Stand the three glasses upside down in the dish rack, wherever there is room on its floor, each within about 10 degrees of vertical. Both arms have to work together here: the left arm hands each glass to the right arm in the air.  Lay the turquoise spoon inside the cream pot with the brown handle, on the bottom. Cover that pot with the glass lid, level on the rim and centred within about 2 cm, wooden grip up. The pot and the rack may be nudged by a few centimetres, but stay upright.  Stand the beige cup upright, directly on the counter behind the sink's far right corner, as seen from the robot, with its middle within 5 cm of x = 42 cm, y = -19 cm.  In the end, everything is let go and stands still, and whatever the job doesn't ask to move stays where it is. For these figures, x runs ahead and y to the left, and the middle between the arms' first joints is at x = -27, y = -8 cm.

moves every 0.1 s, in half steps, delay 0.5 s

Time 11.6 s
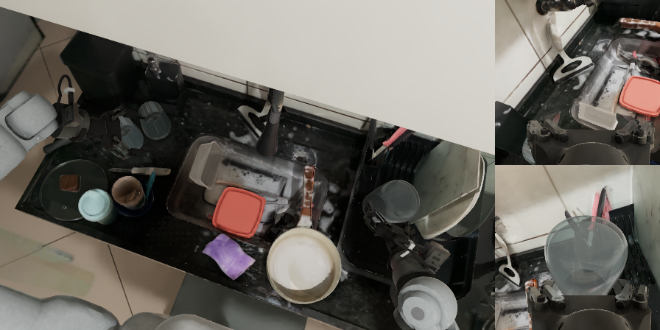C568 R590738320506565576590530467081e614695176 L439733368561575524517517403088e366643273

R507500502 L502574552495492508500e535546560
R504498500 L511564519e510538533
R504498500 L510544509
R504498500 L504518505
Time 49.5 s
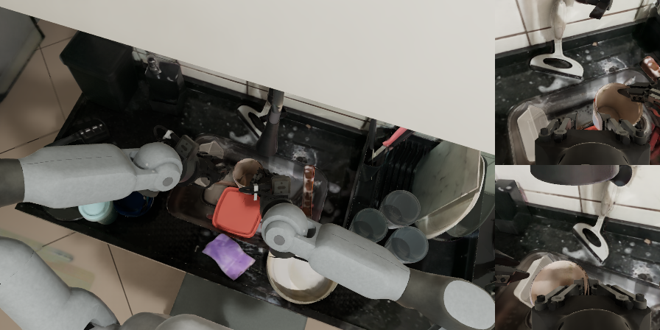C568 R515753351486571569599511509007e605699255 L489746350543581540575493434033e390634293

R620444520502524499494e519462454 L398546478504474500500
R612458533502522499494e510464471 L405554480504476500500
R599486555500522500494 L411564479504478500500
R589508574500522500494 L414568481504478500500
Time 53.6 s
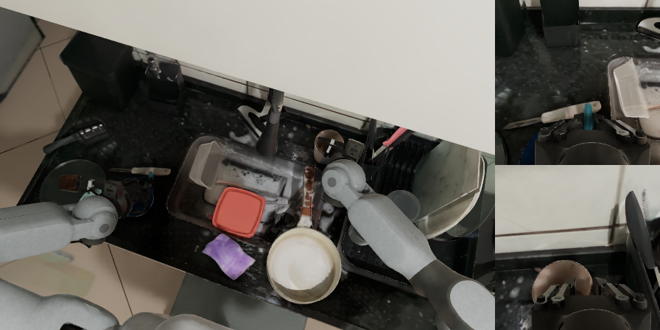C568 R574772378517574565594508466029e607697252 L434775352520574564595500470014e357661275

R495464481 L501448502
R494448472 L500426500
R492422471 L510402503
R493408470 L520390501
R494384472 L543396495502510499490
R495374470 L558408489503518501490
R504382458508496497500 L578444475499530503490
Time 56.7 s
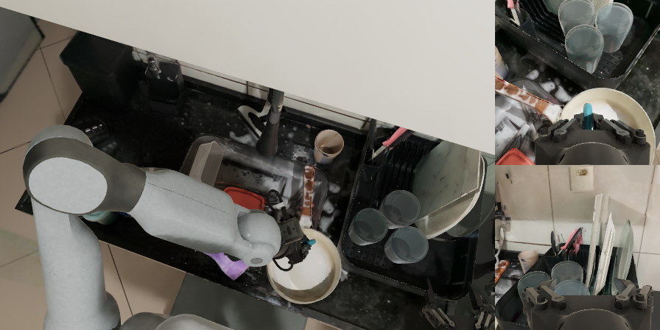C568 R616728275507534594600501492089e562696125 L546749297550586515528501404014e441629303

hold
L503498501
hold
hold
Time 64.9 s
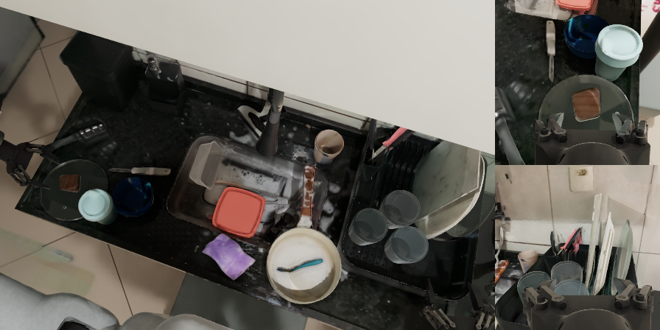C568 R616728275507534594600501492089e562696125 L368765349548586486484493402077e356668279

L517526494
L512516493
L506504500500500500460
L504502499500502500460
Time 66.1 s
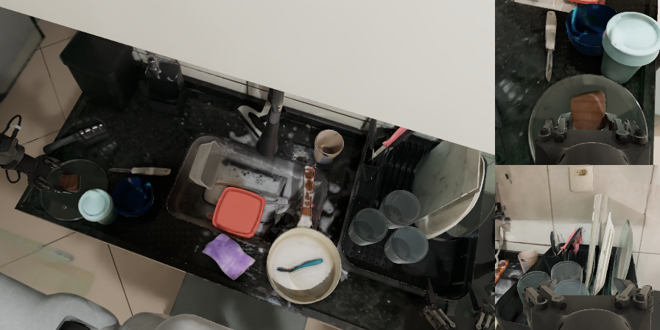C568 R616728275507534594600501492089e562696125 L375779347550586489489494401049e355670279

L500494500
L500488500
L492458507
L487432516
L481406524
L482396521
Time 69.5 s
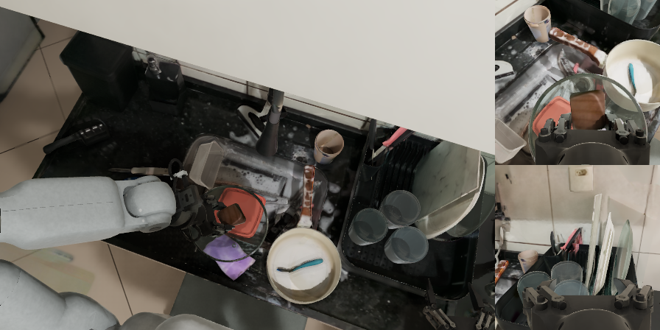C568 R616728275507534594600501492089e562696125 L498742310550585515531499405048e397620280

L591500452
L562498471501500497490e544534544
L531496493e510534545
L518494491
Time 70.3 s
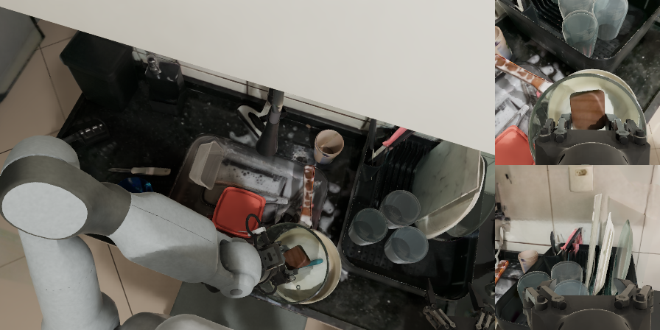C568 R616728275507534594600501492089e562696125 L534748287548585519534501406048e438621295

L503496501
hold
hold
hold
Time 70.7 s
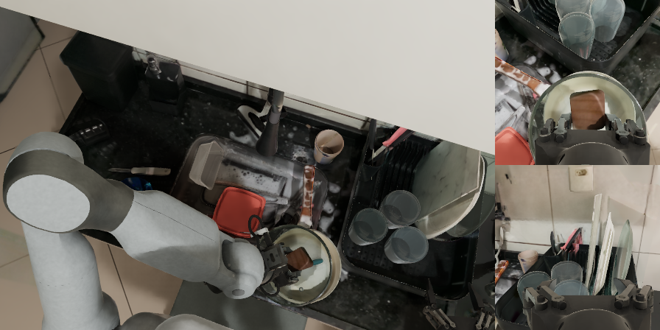C568 R616728275507534594600501492089e562696125 L535748286549585518534501406048e438623297

L504504500
L504510500
L508526499502500499490e515544548
L511538500504498499490e523560562
L516540492
L519534495501502502490
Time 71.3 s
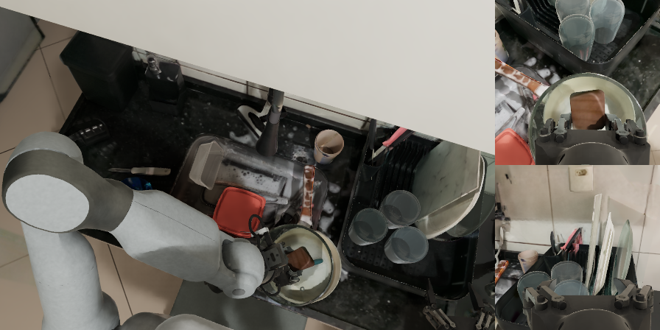C568 R616728275507534594600501492089e562696125 L536747286550585519535500406048e439624298

L525524504e522554543
L529516509e510564552
L523514500
L513514500
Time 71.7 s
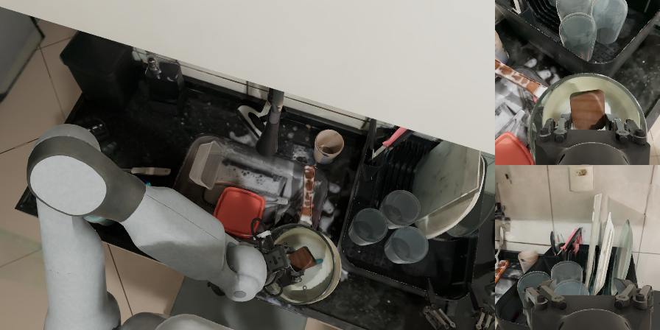C568 R616728275507534594600501492089e562696125 L538752287550584521535502406048e442631305

L504512499e495550534
L500510500e486562543
L500506494497498499530
L500504494499500498530
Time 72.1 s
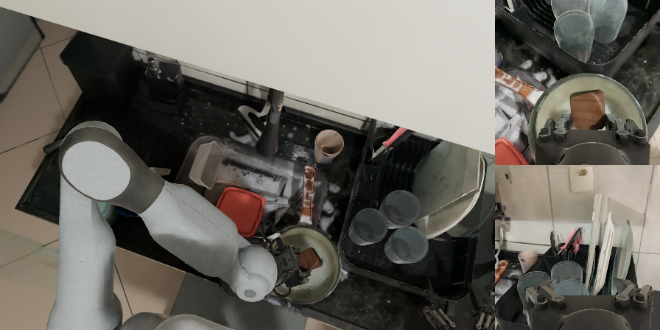C568 R616728275507534594600501492089e562696125 L543757288550584521535503406048e446640312

L498504494498502501524e492528518
L493508492499502503507e493528515
L495506493
L495506493
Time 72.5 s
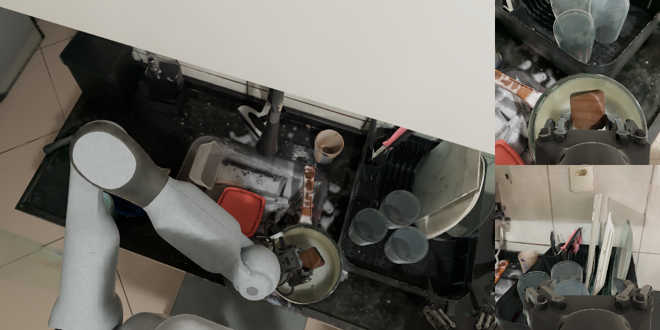C568 R616728275507534594600501492089e562696125 L544758288550584522535503406051e446647317

L494506496
L497504497
hold
hold
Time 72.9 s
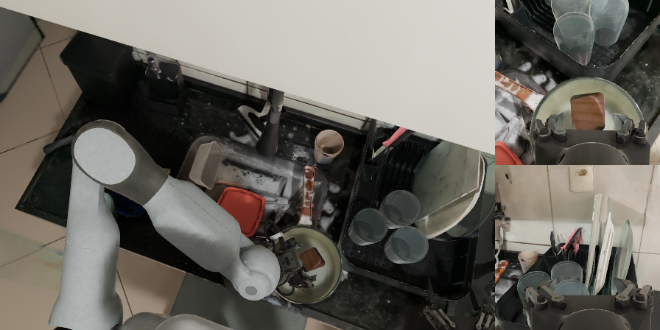C568 R616728275507534594600501492089e562696125 L545758288551583522535503406077e445651319

hold
hold
hold
L496492500
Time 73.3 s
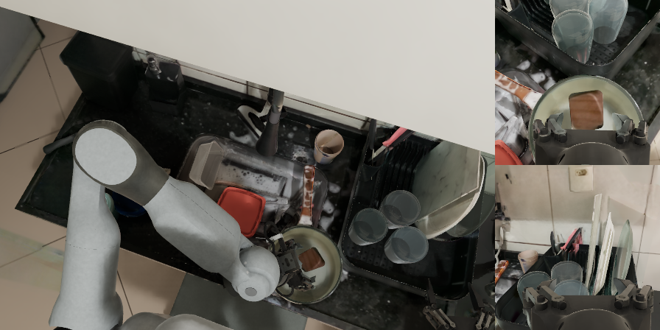C568 R616728275507534594600501492089e562696125 L544759288550584521535503406077e445651319

L490486497
L483468494e468512512
L475456490e455514512
L464446490
L452442496499502496500
L432434517499504492500e368492489
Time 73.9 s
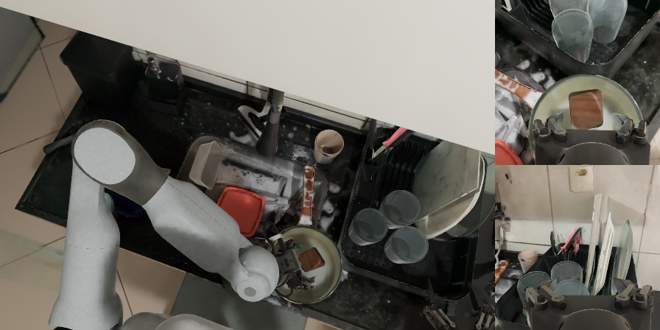C568 R616728275507534594600501492089e562696125 L543758287550584521535503406077e444651319

L414434527498506490500
L408440540500506489500
L407446547501506491500
L408458551501506491500e327538419
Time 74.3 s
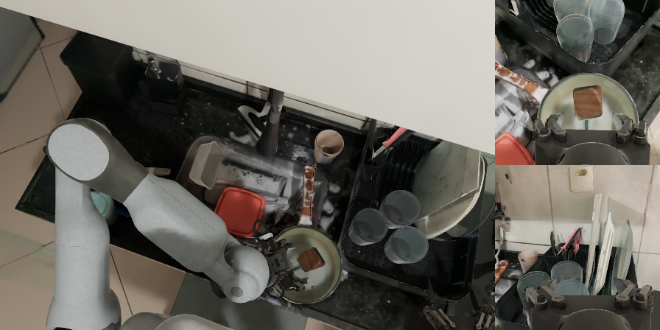C568 R616728275507534594600501492089e562696125 L537749286551584521535503406077e432652320

L413464553503506490500e345546408
L435478539502502495500
L462486525
L483494511
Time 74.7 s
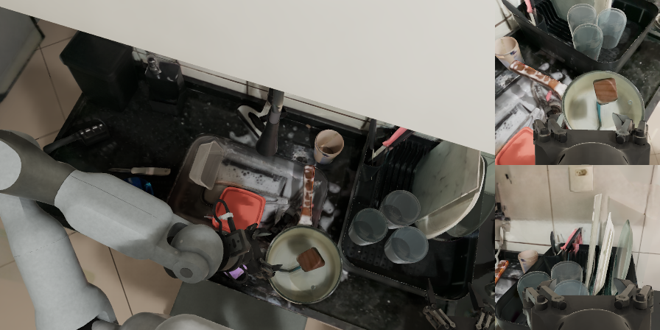C568 R616728275507534594600501492089e562696125 L520736293557580518530500405077e399654314

L492496507
L499498503
hold
hold
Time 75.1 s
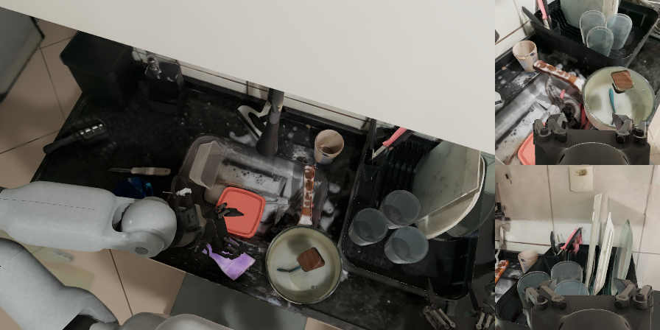C568 R616728275507534594600501492089e562696125 L505730302562577517526500404077e372661299

hold
hold
hold
hold
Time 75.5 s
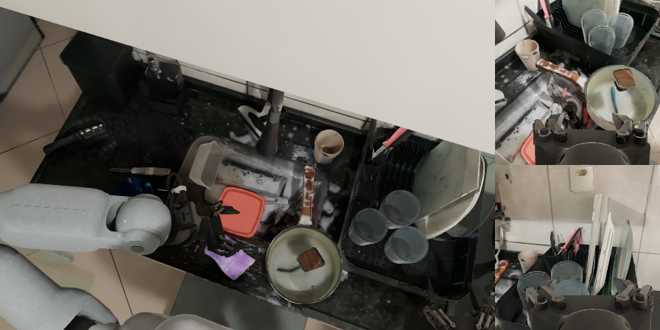C568 R616728275507534594600501492089e562696125 L503729303561577517527500404077e370659296

hold
hold
hold
hold
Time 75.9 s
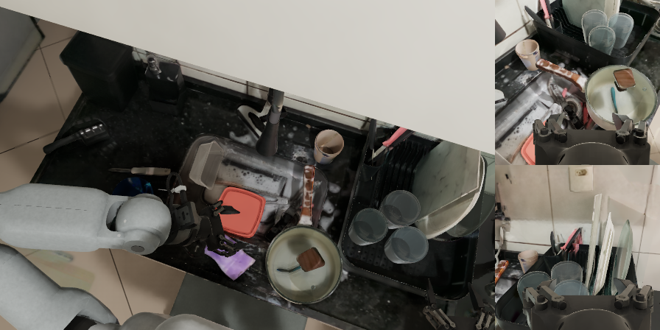C568 R616728275507534594600501492089e562696125 L503729303561577517527500404077e370659296

hold
hold
hold
hold
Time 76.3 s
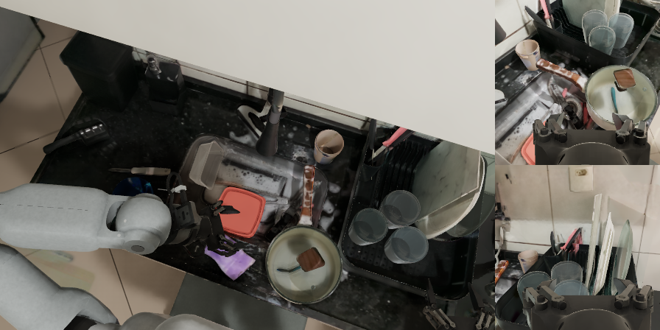C568 R616728275507534594600501492089e562696125 L503729303561577517527500404077e370659296

done
